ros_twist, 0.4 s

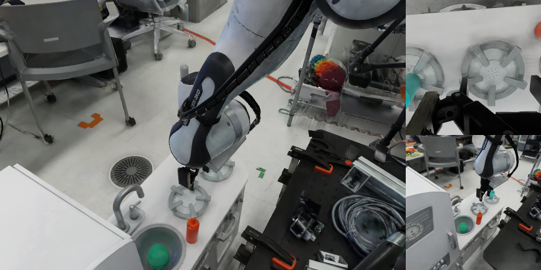R 577 -8 130, -1 1 -100, -1 100 1, 76. Camera 264 426 808, 41 -60 -68, -82 -57 0

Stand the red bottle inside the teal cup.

twist: {linear: {x: -0.063, y: 0.173, z: -0.006}, angular: {x: 0.00, y: 0.00, z: 0.00}}
gripper: {position: 0.075}
